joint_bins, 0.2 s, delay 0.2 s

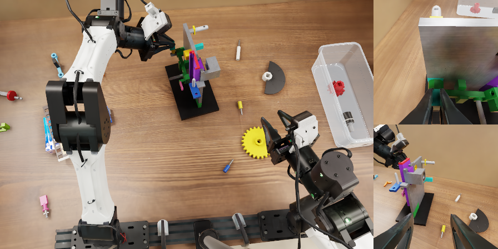R joints 20 8 18 -18 -1 -1, 216 -167 241, 93 35 -14, 35 -94 0, 42. L joints -6 129 110 -44 54 57, 498 58 167, 18 -84 -52, -98 -21 1, 8. Camera -41 47 891, 37 -2 -93, -8 -100 -1

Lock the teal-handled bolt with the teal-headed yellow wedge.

128 128 128 128 128 128 113 128 127 126 129 128 128 0
